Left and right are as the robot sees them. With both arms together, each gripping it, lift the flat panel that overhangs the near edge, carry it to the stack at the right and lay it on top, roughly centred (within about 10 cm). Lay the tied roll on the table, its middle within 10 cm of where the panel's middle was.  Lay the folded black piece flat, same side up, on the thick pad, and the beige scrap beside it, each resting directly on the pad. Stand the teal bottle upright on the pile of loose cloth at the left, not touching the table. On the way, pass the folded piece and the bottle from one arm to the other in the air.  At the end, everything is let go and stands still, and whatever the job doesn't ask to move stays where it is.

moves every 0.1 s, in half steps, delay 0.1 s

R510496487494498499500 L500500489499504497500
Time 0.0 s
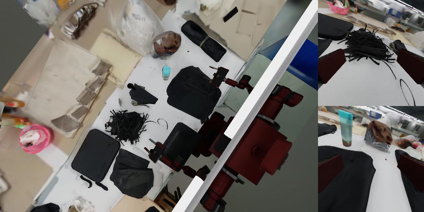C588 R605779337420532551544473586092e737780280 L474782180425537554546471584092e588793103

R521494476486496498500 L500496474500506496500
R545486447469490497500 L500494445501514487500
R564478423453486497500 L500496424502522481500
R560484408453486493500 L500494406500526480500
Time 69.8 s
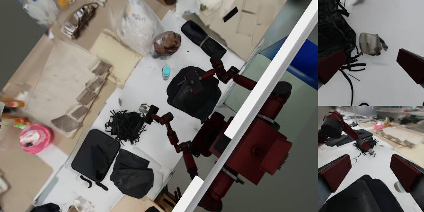C588 R540742292418543462457500591066e645775321 L468800251450583527547500588091e544772172

L480546515510480526500
L477550514507488518500
L473546512502496510500
L471540511
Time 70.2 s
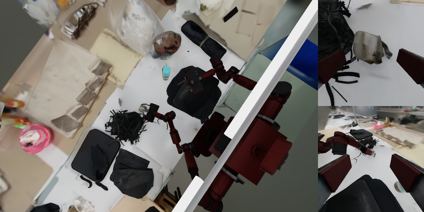C588 R540742292418543462457500591066e645775321 L464810255436573526537500593091e548775170

L471536511
L479526508
L484514506
L492506503500500500495
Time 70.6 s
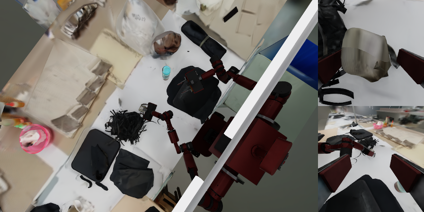C588 R540742292418543462457500591066e645775321 L459815257436572525537501593091e545774170

L497502501500500500495
L500500500500500500489
L500500500500500500489
L500500500500500500489
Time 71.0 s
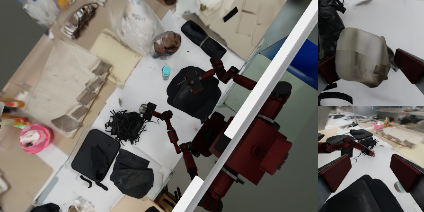C588 R540742292418543462457500591066e645775321 L459816257435572525537501593080e544773170

L500500500500500500489
L500500500500500500489
L500500500500500500489
L500500500500500500489
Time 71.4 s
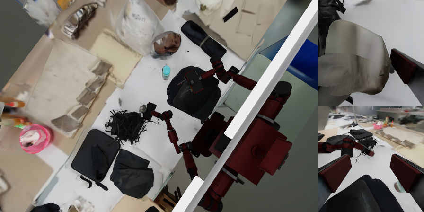C588 R540742292418543462457500591066e645775321 L459816257435572525537501593064e544773170

L500500500500500500489
L500500500500500500489
L500500500500500500489
L500500500500500500505
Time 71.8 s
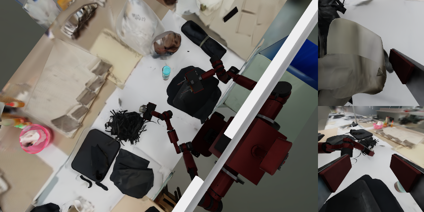C588 R540742292418543462457500591066e645775321 L458816257435572525537500593062e544773170

hold
hold
hold
hold
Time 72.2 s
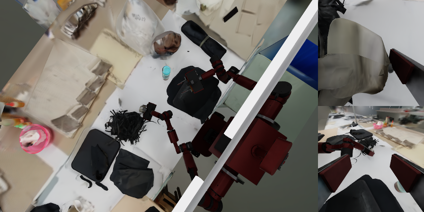C588 R540742292418543462457500591066e645775321 L458816257435572525537500593062e544773170

hold
L500496500
L500492500
L502482501
L502474501
L501472503
L501474503
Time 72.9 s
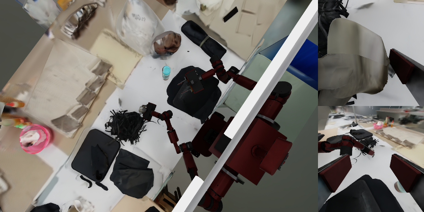C588 R540742292418543462457500591066e645775321 L458812257435572525537501593062e544773171

L499482502
L500490500
L500496500
hold
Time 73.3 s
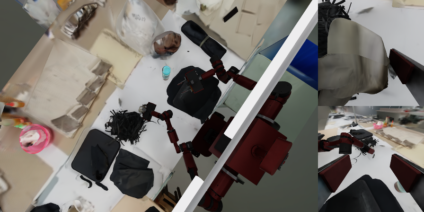C588 R540742292418543462457500591066e645775321 L458809257435572525537501593062e544772171

hold
hold
hold
hold
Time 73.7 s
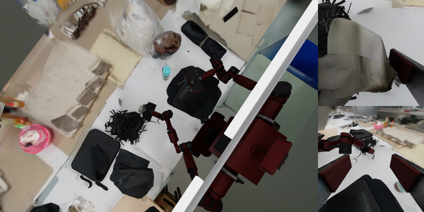C588 R540742292418543462457500591066e645775321 L458809257435572525537501593062e544772172

L500486500
L499472502
L497446501
L497426501
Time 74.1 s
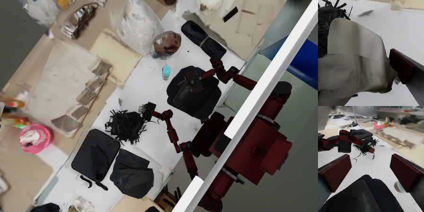C588 R540742292418543462457500591066e645775321 L458805257435572525537501593062e544771173

L497412503
L497406503
L491410496
L484416487
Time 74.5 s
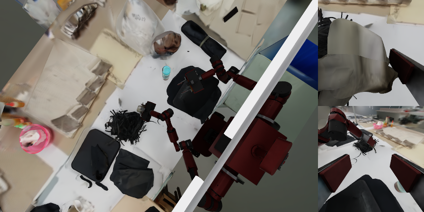C588 R540742292418543462457500591066e645775321 L457784257435572525537501593062e541766177

L471430468502502501500
L461440455502504501500
L446454433502504501500
L435462419501504503500
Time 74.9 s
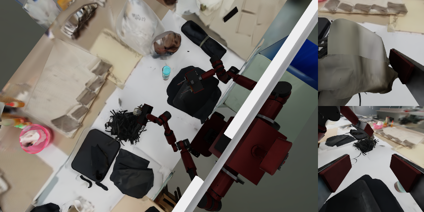C588 R540742292418543462457500591066e645775321 L451773250436572527539500592062e535764176

L430472411501504503500
L428472410501506503500
L427474407501506503500
L425476406503504503500
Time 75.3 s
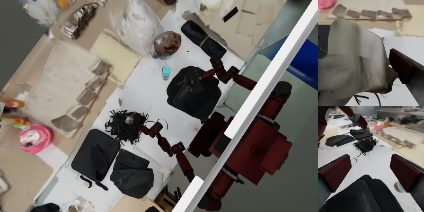C588 R540742292418543462457500591066e645775321 L435766229436570531544500590062e524765165

L425482406503504503500
L425486406
L428492410500504500500
L428496414502504501500
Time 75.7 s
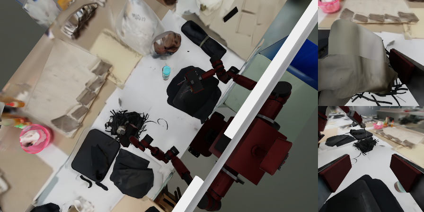C588 R540742292418543462457500591066e645775321 L420763210437569534547500588062e514765152

L426504413501502503500
L427510412501504503500
L427514412
L425516411
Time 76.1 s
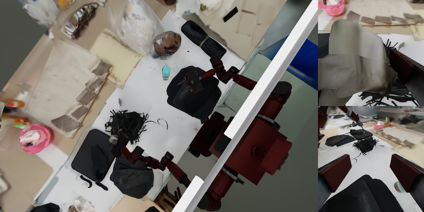C588 R540742292418543462457500591066e645775321 L406764194437568537550499587062e507764140

L431520418500502500500
L436524422
L448534434500502500500
L457544444
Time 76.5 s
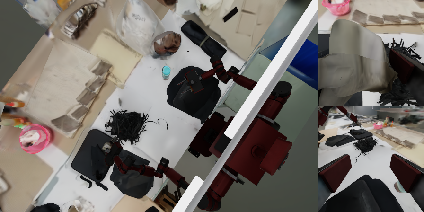C588 R540742292418543462457500591066e645775321 L392769178437568538551499586062e502761128

L468554458
L475564467
L477562483498500504500
L474556495495500507500
